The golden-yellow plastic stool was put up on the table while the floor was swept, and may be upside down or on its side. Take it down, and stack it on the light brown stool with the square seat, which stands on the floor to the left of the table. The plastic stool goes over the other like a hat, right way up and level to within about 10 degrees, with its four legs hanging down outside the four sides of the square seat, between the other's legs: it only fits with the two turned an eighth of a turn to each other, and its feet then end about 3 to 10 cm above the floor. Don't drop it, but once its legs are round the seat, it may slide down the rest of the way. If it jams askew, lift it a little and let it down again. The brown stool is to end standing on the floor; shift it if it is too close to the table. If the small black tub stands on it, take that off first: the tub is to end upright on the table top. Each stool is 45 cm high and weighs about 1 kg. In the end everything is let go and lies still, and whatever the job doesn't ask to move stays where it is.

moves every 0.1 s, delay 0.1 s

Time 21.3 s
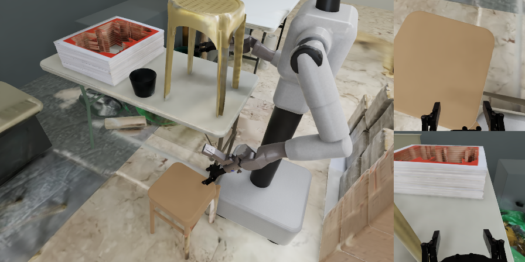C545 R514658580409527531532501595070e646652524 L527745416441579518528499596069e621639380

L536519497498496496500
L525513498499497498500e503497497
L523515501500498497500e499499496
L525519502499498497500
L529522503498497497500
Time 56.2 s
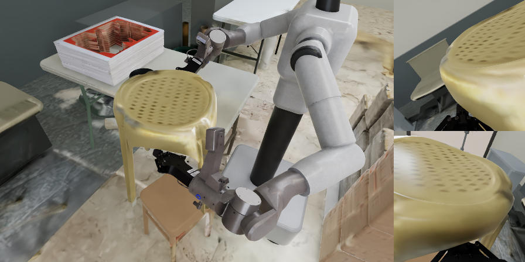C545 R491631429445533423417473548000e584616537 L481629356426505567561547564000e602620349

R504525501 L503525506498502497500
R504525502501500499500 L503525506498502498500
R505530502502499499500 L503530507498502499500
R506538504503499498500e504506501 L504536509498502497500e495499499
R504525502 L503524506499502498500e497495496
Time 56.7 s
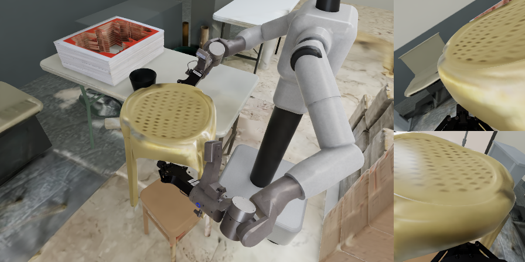C545 R492646432446537424416473547000e586619537 L482644358427510568563548561000e601620349

R504519501 L502520506498502498500
R503518500501499499500 L502519505498502498500
R503519501 L502518506
R503514500 L502514505
R504512499 L501512504499501499500
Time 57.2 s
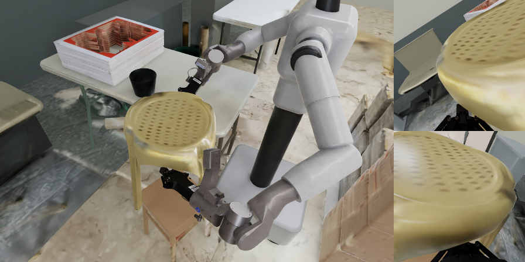C545 R492654433447538425415473546000e588621537 L483652360429513569565548559000e599620349

R504511498 L501510504e498496497
R503509498 L501508504e498495497
R503508499501499500500 L502509504
R503508498 L503510503499501499500
R503508498 L502509504
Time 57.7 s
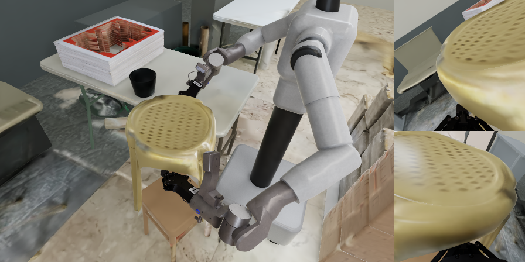C545 R493658434447539425415473546000e588622537 L484657360429514569566548558000e599620348

R503505498 L501505503
R503502497 L501502502
R502501497 L501501502
R502501497 L501501502
R503501497 L501501502
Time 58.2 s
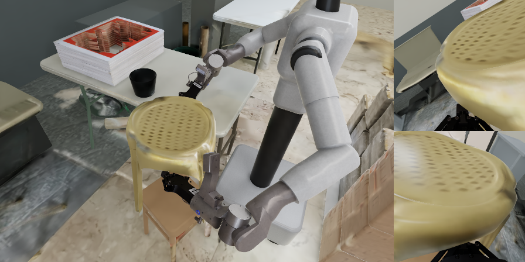C545 R493659434447539425415473546000e589622537 L484658361429514569566548558000e598620349

R502500497 L501501502
R502500497 L500501502
R501499497 L500501502
R501499498 L500500502
R501499498 L500500502
R501499498 L501500502
R501504498502500500500 L501505503498501500500
R501510499503500499500 L501510504497501499500
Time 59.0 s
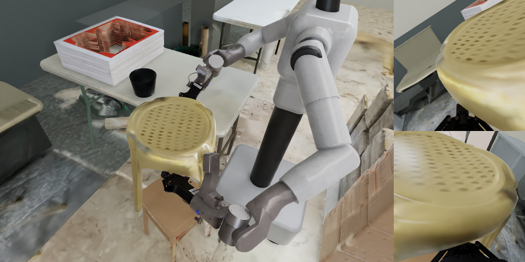C545 R494660434447540425415472545000e589622537 L484658361429515569566549557000e598621349

R502516499504500499500 L501515505497501499500
R501520500505501499500 L501519505496501500500
R502525501506501499500 L501522505495500500500
R503526501506500499500 L502524505495500499500
R503528501507500499500 L502524505495501499500
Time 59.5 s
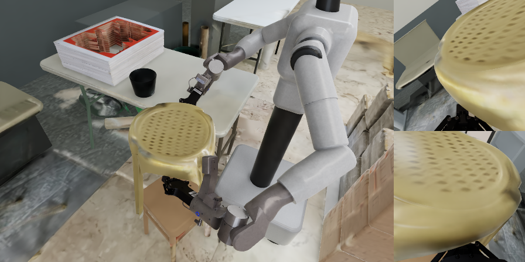C545 R494671436447548430415470544000e588623535 L484668362429521567566552553000e597623350

R503528501507500499500 L502525505495501500500
R503528500507500499500 L501524504495500500500e496513510
R502525500506501499500 L501523504496500499500
R501515498504500499500 L500513503
R501512497503500499500 L500510502498500501500
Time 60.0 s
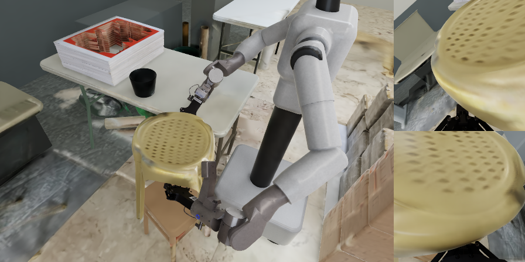C545 R495684437447557437415467541000e588624531 L484679362429527565567556549000e596627353

R501512498503500500500e501505492 L500512502497501500500
R501512498503500500500 L501512503
R501509498 L501509503498501500500
R500505497501500500500 L500507502
R501506497502500500500 L501507502499500500500
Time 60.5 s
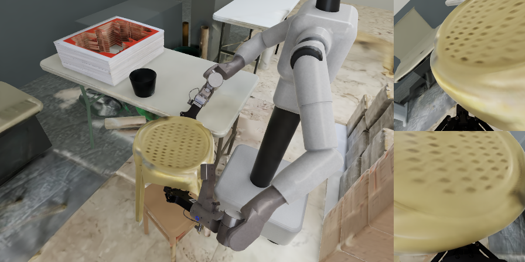C545 R495689438447560440415465540000e588625529 L484683362430530564567558547000e594629354

R501506497 L501508502e500507506
R501507498502500500500 L501508503498500500500
R500505497 L500506502
R500502496 L500502502
R501499497 L500500503
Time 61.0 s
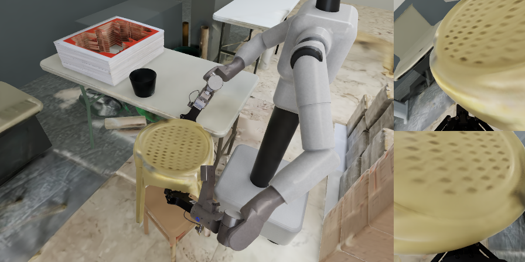C545 R495692438447562442415464539000e587625528 L484686362429531563567559546000e594631356

R501498497 L501500503
R501498497 L501500503
R501498497 L501501503
R501498497 L501501502
R501498497 L501500502
R501498497 L501500503
R501495512499499498500 L499499496500501499500
R501492526499499496500 L497498489500501498500
R497490539500501496500 L494497482499500497500
R496493531500502497500 L495497487
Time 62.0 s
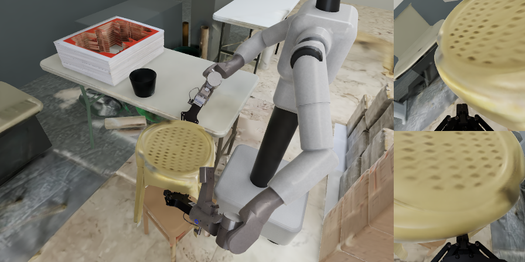C545 R496689444451563440413469538000e589624533 L483684359430532564568558545000e592629354

R498492531501505498500 L497496480499496498500
R500490536501509499500 L497491470500491498500
R499486541501511500500 L496487463500489498500
R501492530501508499500 L499492474499492498500
R501477524501507499500 L500477479499494499500
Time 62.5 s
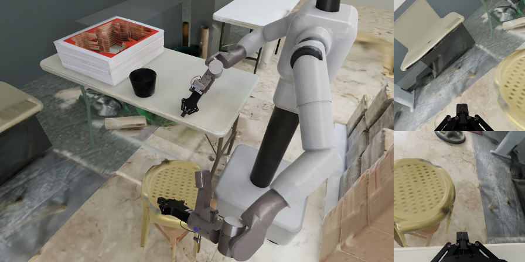C545 R496683458445563446418470548000e592622544 L480678347423532556563557553000e593625352

R502460525501507499500 L500460479500494499500
R499450520501505501500e508492519 L502453484499495499500
R498452514501503501500e504492512 L504455491498497498500
R499473507 L504476496
R499493507 L503495497
